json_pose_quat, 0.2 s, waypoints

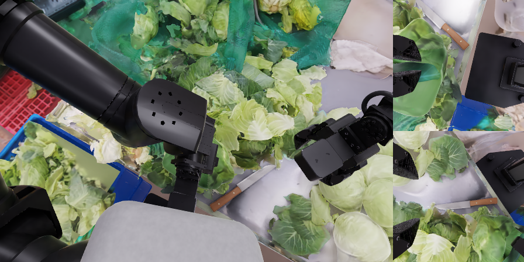R 379 -176 252, -7 5 -100, 59 81 0, 66. L 272 49 174, 1 -2 -100, -22 98 -2, 13. Camera 162 -2 813, 30 14 -94, 43 -90 0
{"right": {"position": [0.379, -0.176, 0.252], "rotation": [0.041, -0.307, -0.951, -0.014], "gripper": 0.066}, "left": {"position": [0.272, 0.049, 0.174], "rotation": [0.003, -0.108, 0.994, -0.009], "gripper": 0.013}}

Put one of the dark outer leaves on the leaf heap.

{"right": {"position": [0.379, -0.177, 0.252]}, "left": {"position": [0.273, 0.049, 0.178], "gripper": 0.008}}
